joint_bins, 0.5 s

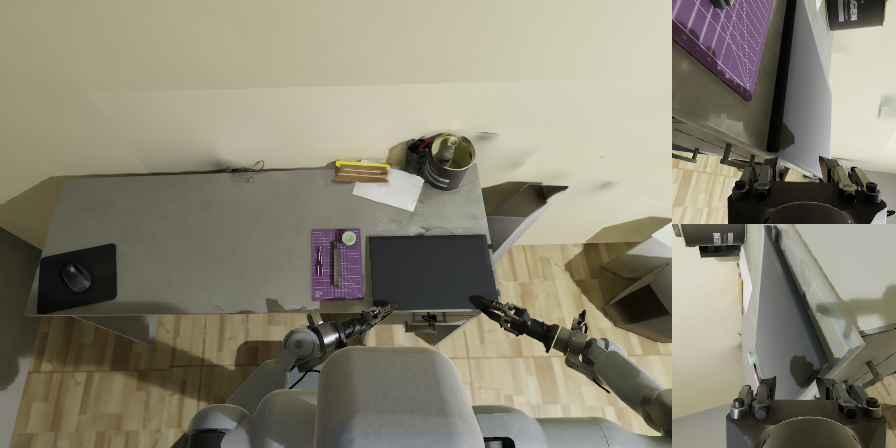R joints -60 -4 -33 81 131 -38 -61, 334 -390 36, 51 79 -33, -31 -19 -93, 48. L joints 70 -65 7 -112 -100 22 -18, 325 -132 33, 44 -84 -31, 15 -28 95, 46. Camera 47 17 1242, 41 1 -91, 1 -100 -1

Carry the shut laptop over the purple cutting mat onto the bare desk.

129 131 129 125 127 126 130 131 124 131 133 131 126 123 131 133
